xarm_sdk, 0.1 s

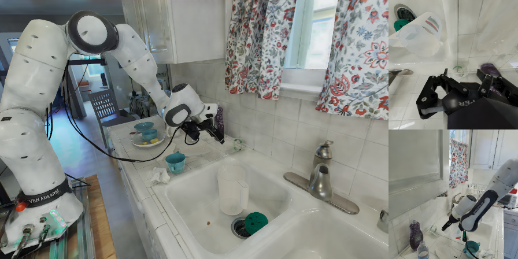R 699 5 106, 54 -2 -84, 10 99 4, 88. Camera 171 -684 532, 46 80 -39, 85 -52 -8
arm.set_servo_cartesian([698.7, 4.6, 106.3, 177.2, 32.7, 172.6])
arm.set_gripper_position(850)

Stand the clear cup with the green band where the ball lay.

arm.set_servo_cartesian([740.7, 6.8, 105.7, 179.1, 38.4, 171.8])
